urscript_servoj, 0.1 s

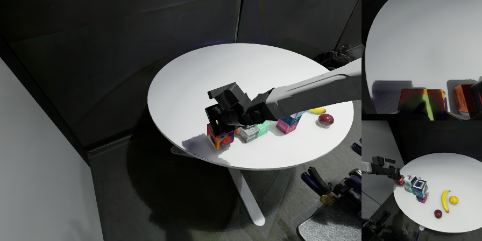R joints 29 150 107 -4 22 22, 549 245 98, 73 -2 -68, -3 -100 0, 63. Camera 150 541 654, 66 -23 -72, -42 -90 -9
servoj([0.4987, 2.6106, 1.8644, -0.0767, 0.3807, 0.3762])
rq_move(36)

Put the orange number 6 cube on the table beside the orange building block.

servoj([0.5035, 2.6166, 1.8652, -0.0711, 0.3925, 0.3796])
rq_move(55)
